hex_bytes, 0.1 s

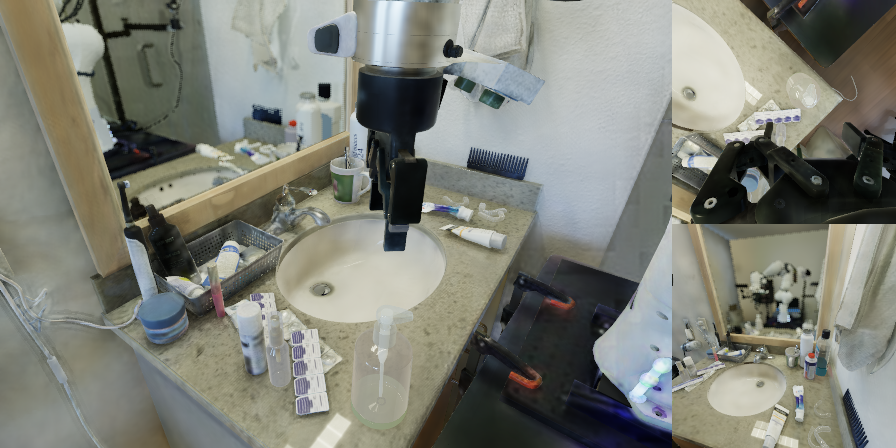R 55 218 366, -1 100 0, 8 0 -100, 82. Camera 500, 0 51 86, 100 0 0

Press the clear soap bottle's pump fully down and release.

8008008007F480E801007
